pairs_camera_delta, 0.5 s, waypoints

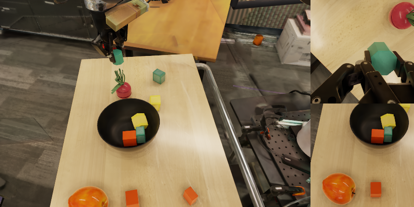R -127 -156 731, 10 67 74, -57 65 -51, 37. Camera 552, 0 -66 -75

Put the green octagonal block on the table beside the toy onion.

position x=-8 y=+46 z=+64 rotation rx=-2.5 ry=+0.1 rz=+2.5 grip=-37
